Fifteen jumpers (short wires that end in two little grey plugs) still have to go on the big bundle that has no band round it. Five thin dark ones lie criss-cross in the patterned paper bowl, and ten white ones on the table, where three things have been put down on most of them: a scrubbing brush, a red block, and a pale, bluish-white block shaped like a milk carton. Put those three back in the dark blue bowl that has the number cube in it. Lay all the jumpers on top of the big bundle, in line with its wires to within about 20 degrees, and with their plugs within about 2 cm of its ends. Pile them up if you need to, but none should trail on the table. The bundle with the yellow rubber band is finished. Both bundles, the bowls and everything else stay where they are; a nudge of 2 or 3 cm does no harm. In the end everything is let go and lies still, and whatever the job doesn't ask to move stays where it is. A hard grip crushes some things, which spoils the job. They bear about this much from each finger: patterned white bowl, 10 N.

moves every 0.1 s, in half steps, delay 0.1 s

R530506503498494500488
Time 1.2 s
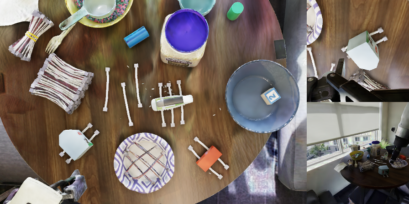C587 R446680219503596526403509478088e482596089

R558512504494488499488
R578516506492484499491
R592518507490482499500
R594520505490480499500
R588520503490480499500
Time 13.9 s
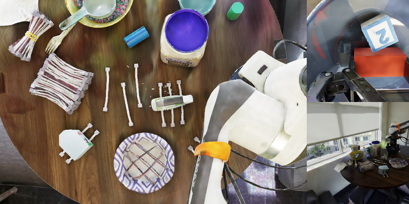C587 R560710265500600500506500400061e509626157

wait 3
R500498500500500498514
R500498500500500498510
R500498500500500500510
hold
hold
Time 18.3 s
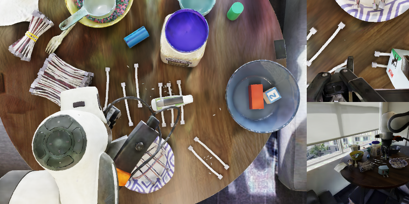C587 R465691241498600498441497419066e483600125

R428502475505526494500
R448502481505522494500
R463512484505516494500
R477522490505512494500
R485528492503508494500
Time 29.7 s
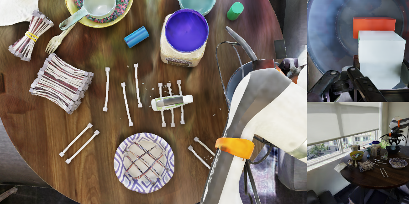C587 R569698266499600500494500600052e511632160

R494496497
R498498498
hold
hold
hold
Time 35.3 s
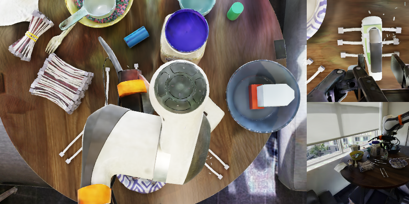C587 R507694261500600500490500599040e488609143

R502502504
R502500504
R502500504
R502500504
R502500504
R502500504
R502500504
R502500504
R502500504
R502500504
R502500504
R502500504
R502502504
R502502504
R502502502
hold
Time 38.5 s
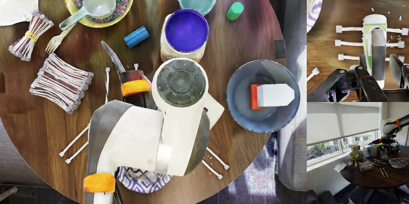C587 R509701261500600498486502599031e488611146

R496504498504496502474
R496504498504496502483
R496504498504496502483
R496504498504498502483
R496504498
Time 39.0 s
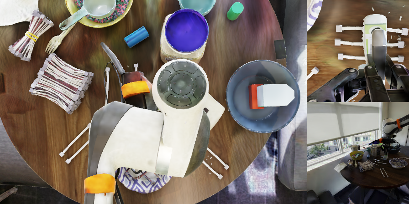C587 R509701261500600499484501599017e489611145

R496504498
R496504500
R496504500
R496468500
R496434500
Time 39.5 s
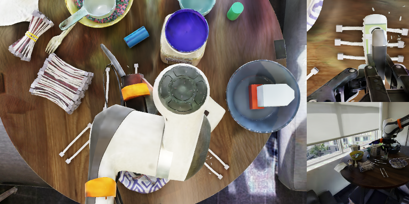C587 R509701261500600501484499599017e489610144

R496398500
R498370496
R499390494
R501424494
R503460494494500499490
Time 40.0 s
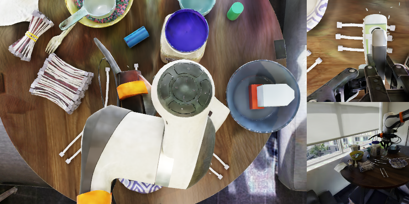C587 R508687262499600503484497599017e489609142

R503482494492500497490
R502488496492502497490
R504488496492502497490
R506488501494502497490
R506490503
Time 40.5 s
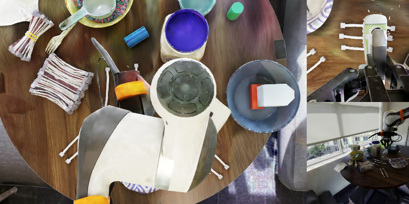C587 R507684261499600501483499599017e489608141

R506494503
R506498503
R504500500
hold
hold
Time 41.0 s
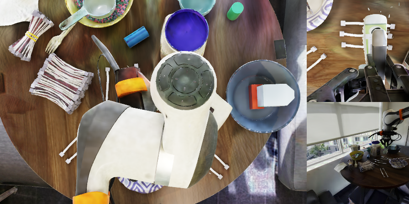C587 R508683261500600500483500599017e489609143

hold
hold
hold
R514496499500484500490
R530494501500466500490
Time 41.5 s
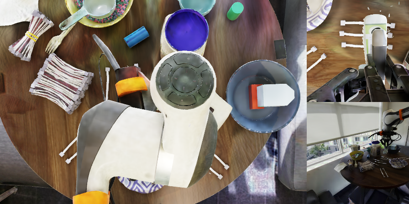C587 R508683261500600500484500599017e489610143

R544492502500452500490
R552492503500444502490
R554494505500440502490
R551494509500440502490
R547494511500438502490
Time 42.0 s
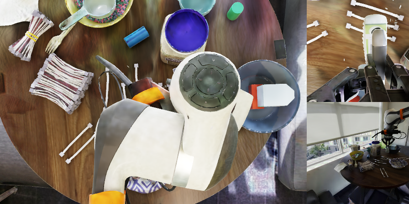C587 R517682261501600500459501591017e491610144

R545494512500438502490
R545494512500438502490
R545494512500438502490
R547494513500438502490
R547494513500436502490
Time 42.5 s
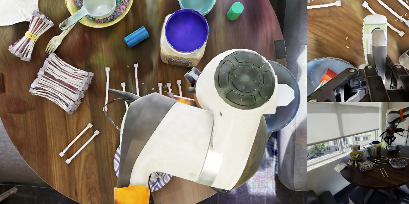C587 R526680261500600499430501571017e495612146

R547494515500436502490
R549494515500436502490
R549494515502438500490
R549494515502438500490
R549494515502438500490
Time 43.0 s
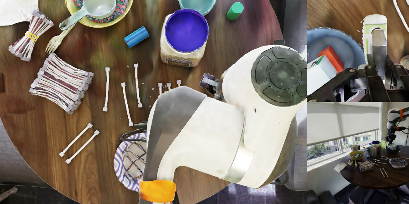C587 R536679262500600499409501542017e499615148

R547494515500438502490
R549498515500436502490
R551504517500436502490
R553530517502448500490
R552550519502462500490
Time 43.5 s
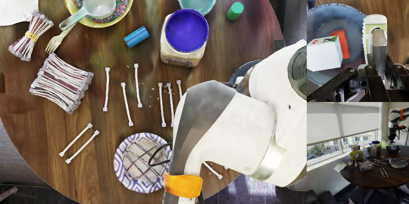C587 R545678262500600499400500509017e503618151

R542554518502474500490
R528558521504482500490
R514554523506486501490
R504548520506490499490
R500542516506492499490
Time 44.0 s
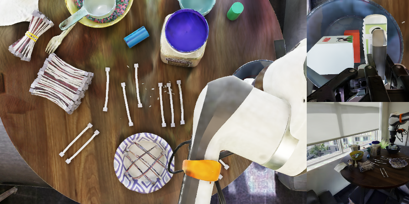C587 R552688263500600497400500498017e507622154

R499536512506492499490
R499530510506492501490
R497526508506492501490
R497524508506492501490
R499524508506492501490
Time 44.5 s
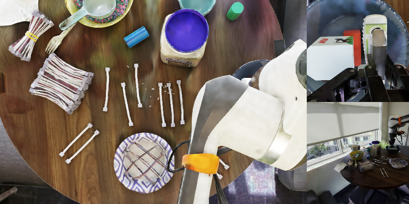C587 R552693264500600497400500497017e507623155

R499524508506492501490
R499520508506492501490
R499514510506494499490
R499510510506494499490
R499508510506494499490
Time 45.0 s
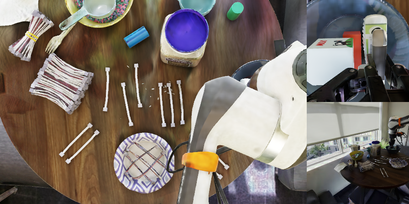C587 R552696264500600497400500497017e507623155

R497506508506494501490
R497506508506494501490
R497506506506494501490
hold
R498498496
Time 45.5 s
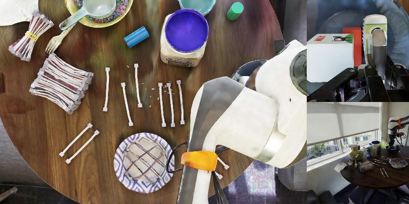C587 R552697265500600499400500495017e507623155

R499494494
R497492494
R498494496
R498498498
hold
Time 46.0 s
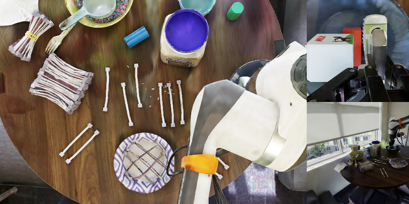C587 R552696265500600500400500494017e507622154

hold
hold
hold
hold
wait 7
R500500502500500500514
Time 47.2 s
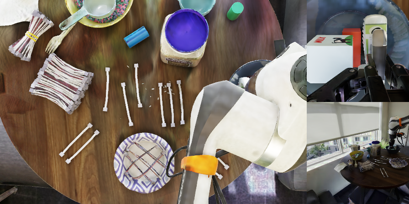C587 R552697264500600500400500494017e507621153

R500500502500500500510
R500500502500500500510
hold
hold
hold
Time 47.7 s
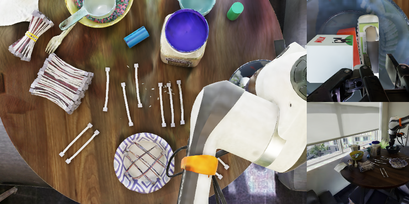C587 R552697264500600500400500494027e507621153

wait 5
R500460500
R498418498
R485406472498494500527
R471410445498486500527
R461450422496472502523
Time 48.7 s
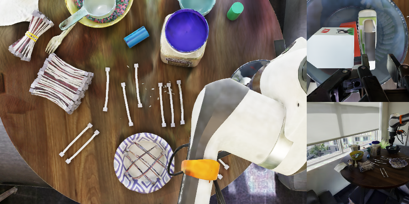C587 R552688265500600502400500493035e506620152

R453484403494460501514
R448514390492452499500
R451530389494450497500
R451536389498448498500
R453534389498446498500
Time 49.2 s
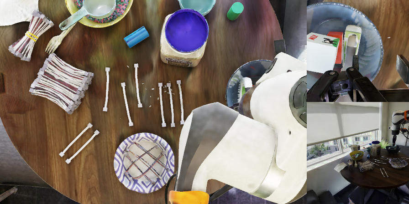C587 R545685255499600500405499469054e503611143

R453532387500446498500
R455530387500446496500
R455532387500446496500
R457534387500446496500
R460548394502456496500
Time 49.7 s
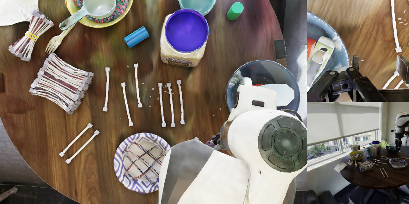C587 R538691242498600499418498442054e499604131

R465556404502466496500
R472556417502476496500
R482554434500486496500
R491548451502492496500
R496542461502496496500
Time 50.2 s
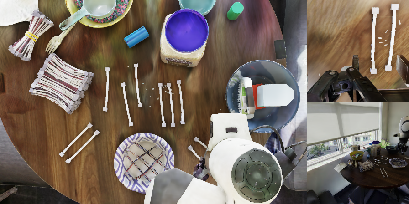C587 R532701230499600499432498427054e496600122

R499534470
R499528472
R500522476
R500520476
R502520478
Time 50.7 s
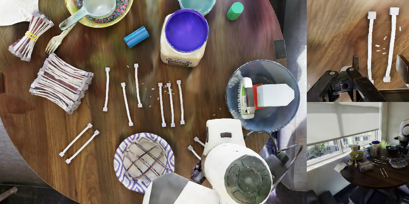C587 R531708228499600499432499427054e496600122

R502520478
R502518480
R502514482
R504510484
R504506484
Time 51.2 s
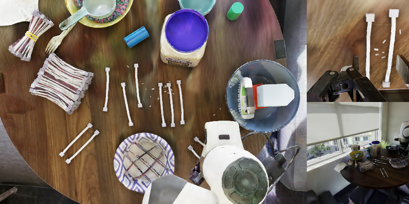C587 R531710227499600500432499427054e496600122

R504504484
R504504484
R504504484
R503504486
R501500488
R499496490
R499492494
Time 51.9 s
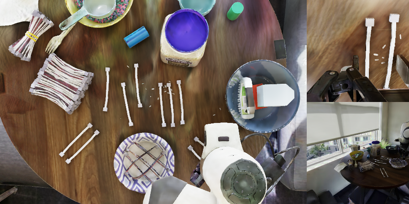C587 R531712226500600500433500426054e496600122

R498492496
R500496498
hold
hold
hold
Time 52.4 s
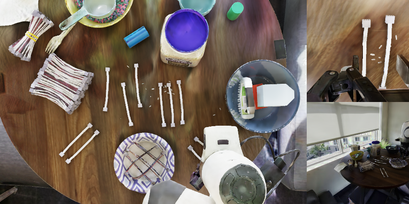C587 R531710225500600500433500426054e495599120

hold
hold
hold
R500502504
hold
R500502504
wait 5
R502498504
R502498504
hold
hold
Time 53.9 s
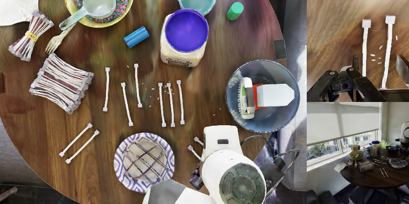C587 R531711225500600500433500426054e495599120

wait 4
R500504500
R500508500498502500500
R500510500
R500512500
R500512502
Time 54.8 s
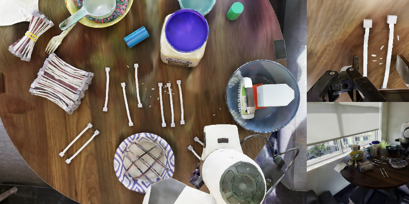C587 R531712226500600499433500426054e495600121

R500512502
R500512502
R500512502
R500514502
R500516500
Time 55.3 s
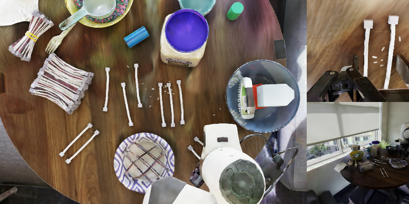C587 R531713226500600499433499426054e496600122

R500520500
R500522500
R500526498
R498530498
R498536498
R500500500500500500500
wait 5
R500498500500500500489
R500498500500500500489
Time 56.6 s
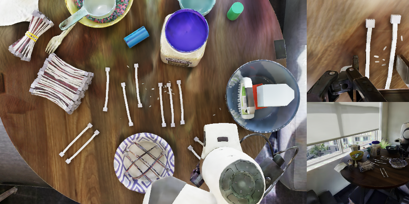C587 R531713226500600500433500426054e496600122

R500500498500500500482
R498502496500500500489
R498502496500500500460
R498504496498500500468
R498502496498500500471
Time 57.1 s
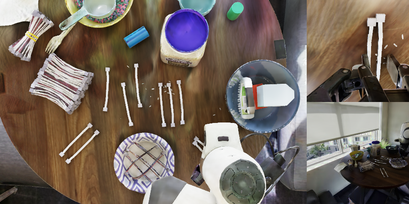C587 R532712227500600500433500426030e496600122

R499504494498500500481
R499504494498500500491
R499504494498500500492
R499504494498500500492
R499504494
R499504494
R499502494
R499502494
R499468494
R499432494
R498398496
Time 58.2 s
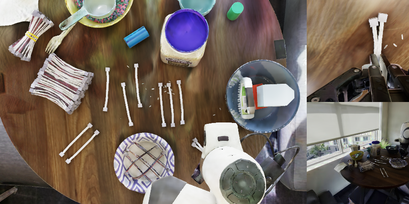C587 R532712227500600499433500426008e496600121

R498370498
R498392498
R496426498
R494462495
R494482497
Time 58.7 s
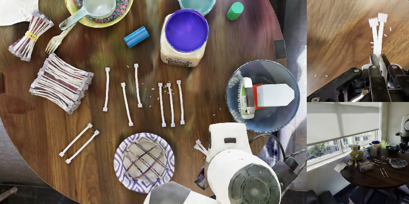C587 R532697226501600499433500426008e494598117

R496488498
R496488500
R496488500
R496488500
R498490500
